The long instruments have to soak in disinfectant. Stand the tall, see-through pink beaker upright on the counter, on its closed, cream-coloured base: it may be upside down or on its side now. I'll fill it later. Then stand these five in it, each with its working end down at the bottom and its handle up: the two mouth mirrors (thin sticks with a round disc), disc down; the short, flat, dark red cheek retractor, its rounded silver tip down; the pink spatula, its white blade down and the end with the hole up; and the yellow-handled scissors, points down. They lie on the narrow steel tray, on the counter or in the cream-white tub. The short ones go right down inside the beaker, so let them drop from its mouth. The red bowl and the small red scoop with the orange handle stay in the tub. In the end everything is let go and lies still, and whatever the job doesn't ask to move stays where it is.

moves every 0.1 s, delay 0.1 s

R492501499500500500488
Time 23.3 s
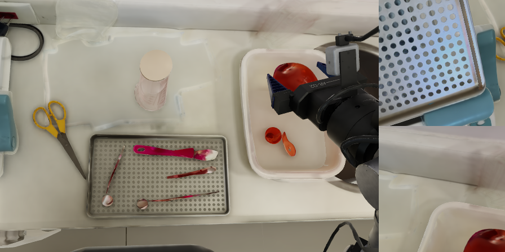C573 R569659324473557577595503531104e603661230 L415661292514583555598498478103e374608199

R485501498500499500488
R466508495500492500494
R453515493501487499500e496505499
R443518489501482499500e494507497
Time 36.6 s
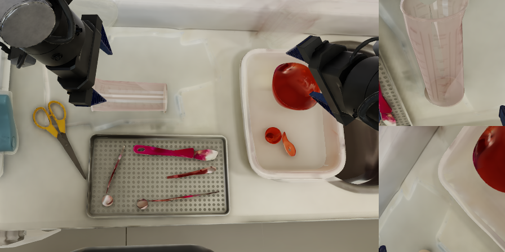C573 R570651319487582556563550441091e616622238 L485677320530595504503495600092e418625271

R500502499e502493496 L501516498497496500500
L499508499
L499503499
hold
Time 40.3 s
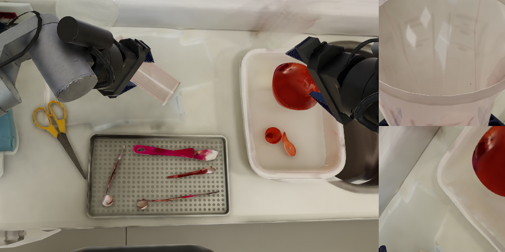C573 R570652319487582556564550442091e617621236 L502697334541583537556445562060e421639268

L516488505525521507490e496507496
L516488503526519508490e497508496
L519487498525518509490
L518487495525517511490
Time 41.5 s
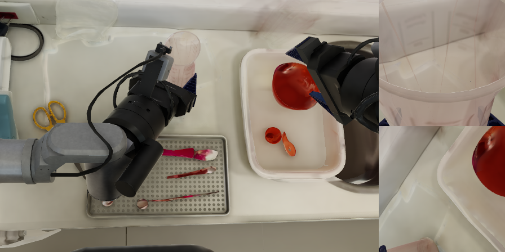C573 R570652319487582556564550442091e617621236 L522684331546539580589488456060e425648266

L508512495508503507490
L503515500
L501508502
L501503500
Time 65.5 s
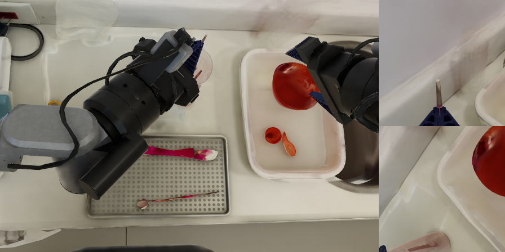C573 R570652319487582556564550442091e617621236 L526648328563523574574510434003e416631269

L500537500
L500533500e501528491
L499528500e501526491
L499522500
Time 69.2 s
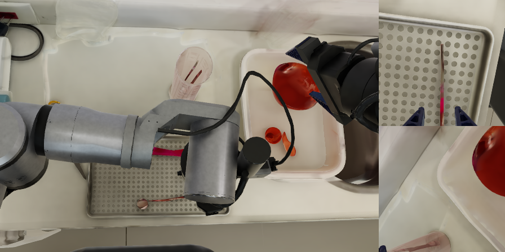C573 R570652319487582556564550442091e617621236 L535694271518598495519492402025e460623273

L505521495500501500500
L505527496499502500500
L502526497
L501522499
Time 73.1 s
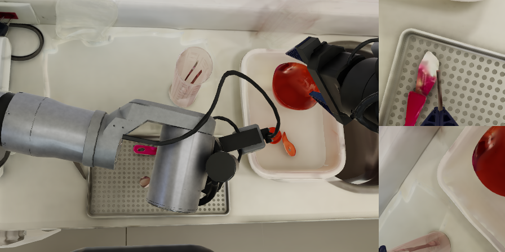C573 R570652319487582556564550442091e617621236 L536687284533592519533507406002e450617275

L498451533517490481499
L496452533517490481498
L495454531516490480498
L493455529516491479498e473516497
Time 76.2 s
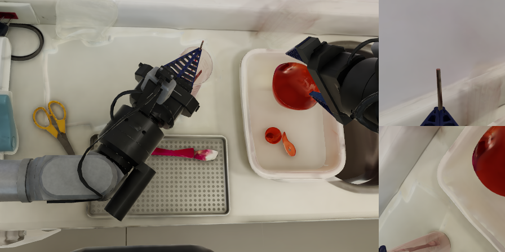C573 R570652319487582556564550442091e617621236 L526656329556491582582502443002e421656260

L498518501
L499513500
L499505500500499500515
L500503500500500500515
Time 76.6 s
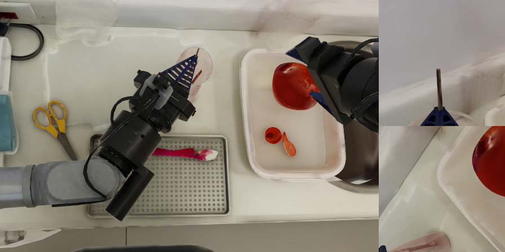C573 R570652319487582556564550442091e617621236 L526664330556492583583502444002e422660257

L499501500500500500511
hold
hold
hold
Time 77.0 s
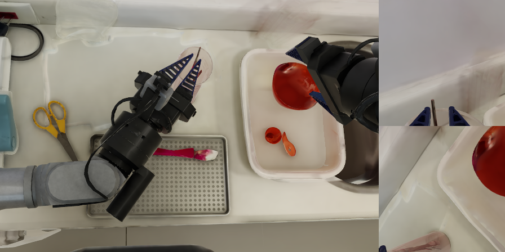C573 R570652319487582556564550442091e617621236 L526665330556492582583502444016e422661257

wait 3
L497497495
L494494489
L489495477494502497500
L485497467488503494500
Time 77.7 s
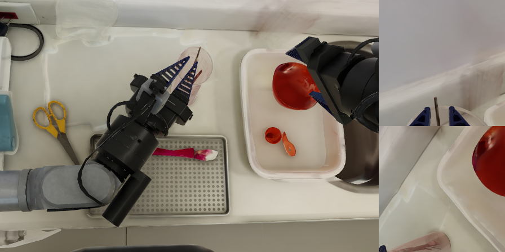C573 R570652319487582556564550442091e617621236 L524664328556492583583502444016e420661256

L488499471480503491500
L493503479474504488500
L495502485473502487523
L496504487473500488523e491494499
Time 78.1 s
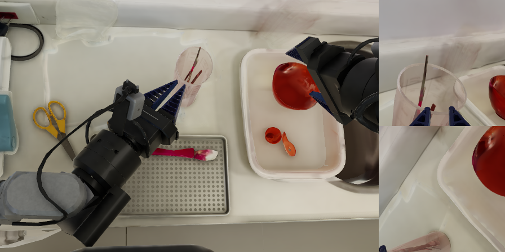C573 R570652319487582556564550442091e617621236 L519667316559512579579470446022e411657254

L496504488473499488512e494495500
L495507489471497488500
L494507490471495490500
L495507490472494491500
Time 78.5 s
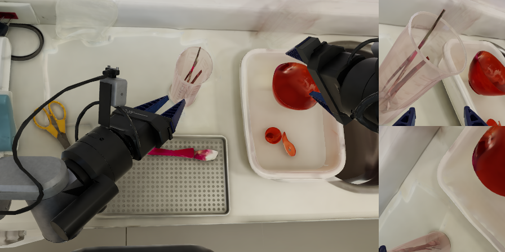C573 R570652319487582556564550442091e617621236 L517671310562533572572440465039e408654254

L494508491472492491500e502500502
L493509491471491492500e504503501
L492511491470488493500
L491511492470486494500
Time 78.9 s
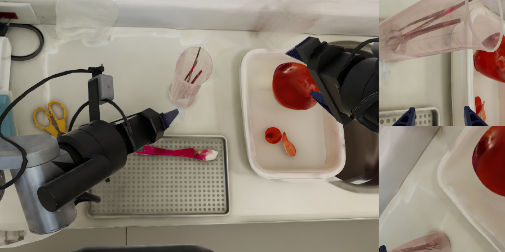C573 R570652319487582556564550442091e617621236 L514677304559557557564424510039e409653255

L492511492471486495500
L491511493471484497500
L491511493471482498500
L490510493472482499500e516505506
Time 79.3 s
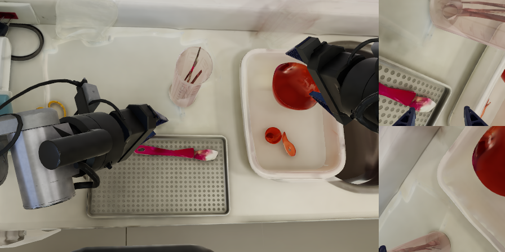C573 R570652319487582556564550442091e617621236 L510683299552576539551436557039e412653258

L489511493473481501500e518503507
L490511494473479503500
L490511495474478505500
L489510495474478506500
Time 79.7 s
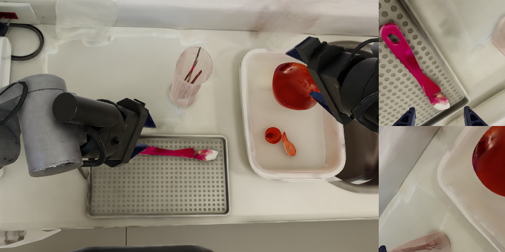C573 R570652319487582556564550442091e617621236 L505688295541589518530468590039e419653261

L489511495479481506500
L489511497483483506500e499485508
L491510498490490503500e491483506
L491510504497496502500
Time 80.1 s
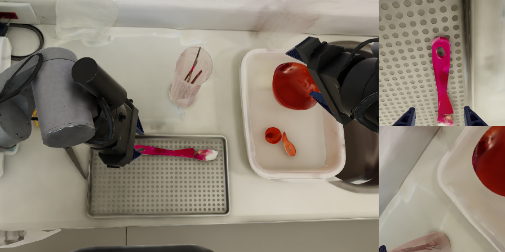C573 R570652319487582556564550442091e617621236 L501692292532595500507497600039e422650264

L496506501
L499502501
hold
hold
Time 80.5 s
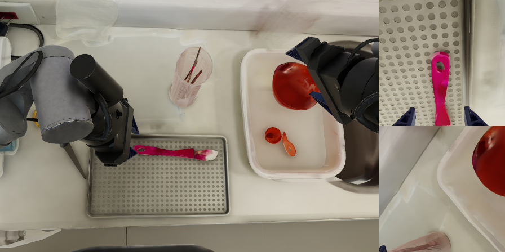C573 R570652319487582556564550442091e617621236 L499695293531595499504500600039e421649264

L504504501500500500490
L507508500500500500490
L511517499500501500494
L512525500e505504500
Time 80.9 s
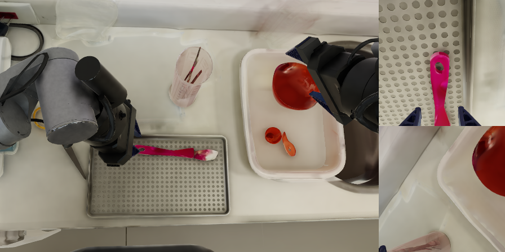C573 R570652319487582556564550442091e617621236 L501697293531595499504499600030e422649264

L508526499499501500500e502504498
L502524501
L501517501
L501511500
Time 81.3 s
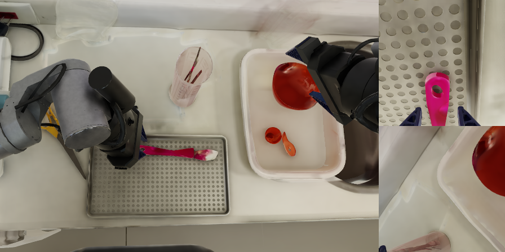C573 R570652319487582556564550442091e617621236 L503707293531595498506500600030e423652263

L501504501
hold
hold
hold
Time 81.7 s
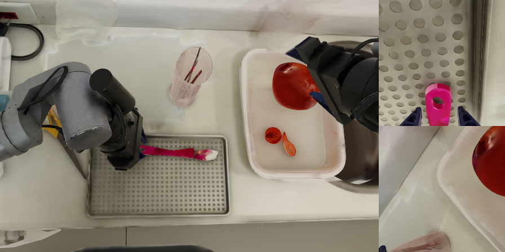C573 R570652319487582556564550442091e617621236 L503709293530595498506500600030e423653263

L501502500
L501504500
L500503500
L500502500
L501503500
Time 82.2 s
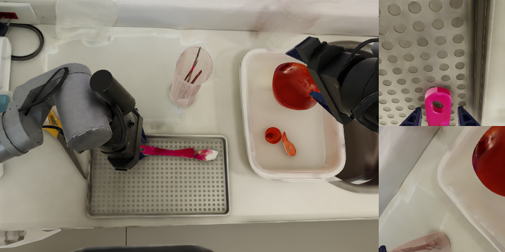C573 R570652319487582556564550442091e617621236 L503710293531595498505500600030e423653263

L501503500
L500500500
L500500500
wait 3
L500501500
L500502500500500500470
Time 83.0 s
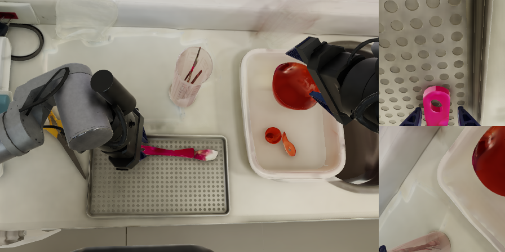C573 R570652319487582556564550442091e617621236 L504710293531595498506500600030e423653263

L500502500500500500470
L499501500500500500482
L499500500500500500482
L499500500500500500482
hold
L499495500
L499490500
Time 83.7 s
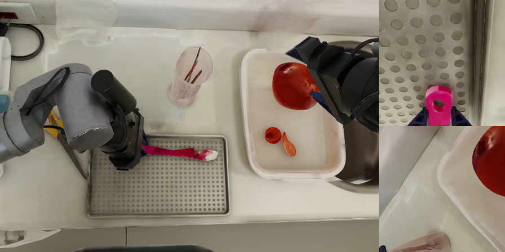C573 R570652319487582556564550442091e617621236 L504710293531595498506500600019e423653263

L502476502
L503465503
L506453510507506498490
L508447516512511496490
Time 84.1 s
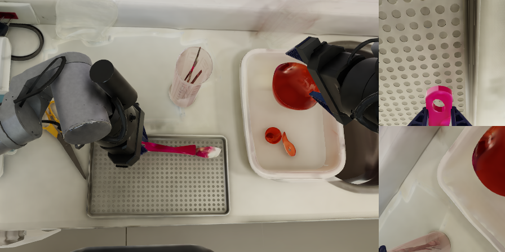C573 R570652319487582556564550442091e617621236 L504699294531595498507499600019e424648265

L510452520517517496490
L510460522522522496490
L511464522524522497490
L511465521524521498490
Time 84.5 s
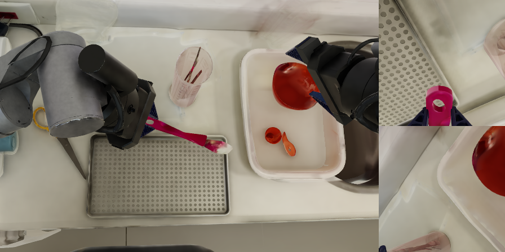C573 R570652319487582556564550442091e617621236 L508681302537592514533473590019e423640269

L512465520524521500490
L511465522525520501490
L512464521525520502490
L511463520525520503490
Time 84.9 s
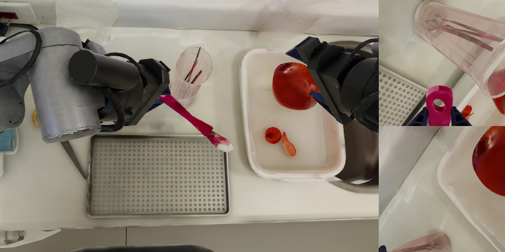C573 R570652319487582556564550442091e617621236 L512667311543584534558445560019e423633271

L511462518526519505490
L511463518527517506490
L512463515527516508490
L510463514527516509490
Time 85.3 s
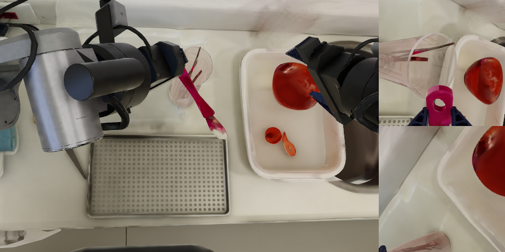C573 R570652319487582556564550442091e617621236 L516654319548573549573436523019e423627272

L510463512528515510490
L509465511528513511490
L510467507527513513490
L509469506528512514490
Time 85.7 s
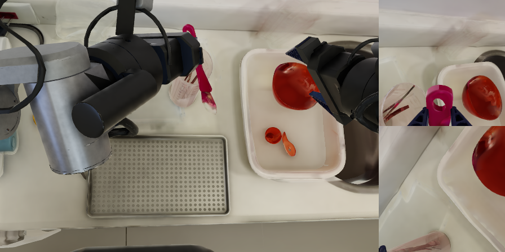C573 R570652319487582556564550442091e617621236 L520637325550555567584451477019e423619273

L509472503528510514490e505492501
L509476501527509515490e506494501
L509481499523507514490
L507485500520505512490
